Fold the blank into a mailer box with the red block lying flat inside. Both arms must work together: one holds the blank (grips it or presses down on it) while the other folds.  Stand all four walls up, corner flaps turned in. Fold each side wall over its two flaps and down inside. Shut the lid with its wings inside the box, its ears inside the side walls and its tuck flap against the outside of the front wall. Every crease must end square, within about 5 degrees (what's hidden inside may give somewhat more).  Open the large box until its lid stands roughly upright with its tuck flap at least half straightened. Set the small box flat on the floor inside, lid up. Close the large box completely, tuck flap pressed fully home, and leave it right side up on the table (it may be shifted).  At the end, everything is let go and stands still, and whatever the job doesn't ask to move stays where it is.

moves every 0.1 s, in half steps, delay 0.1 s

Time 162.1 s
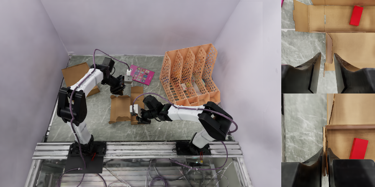C558 R504724334428569498498500600007 L482703375567574499502497400029

L511504522498500526470
L514508531499500536482
L514514525497498543500
L509520516494496548500
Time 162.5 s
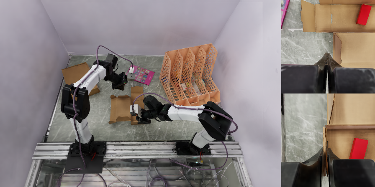C558 R504724334428569498498500600007 L484702380562578501501500400000

L504518518493494550500
L502532512494492540500
L502546506494492527500
L499558498495492516500
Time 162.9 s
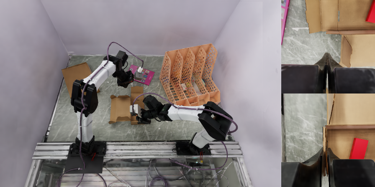C558 R504724334428569498498500600007 L488705385545589499500500400000

L507560502497494511500
L508552499497494509500
L508552498498496507500
L508548493499496504500
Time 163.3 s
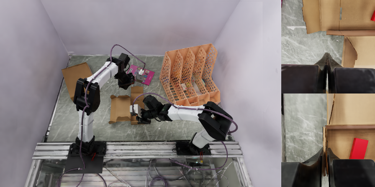C558 R504724334428569498498500600007 L487711386541591498501498400000

L506548492
L506546494
L509538495
L509536495
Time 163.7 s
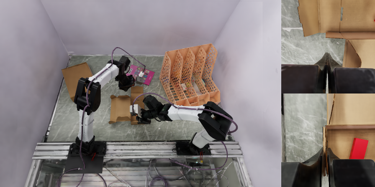C558 R504724334428569498498500600007 L488715386541591498502497400000

L506538494
L506540492497498505500
L505540490497498505500
L507532489497498505500
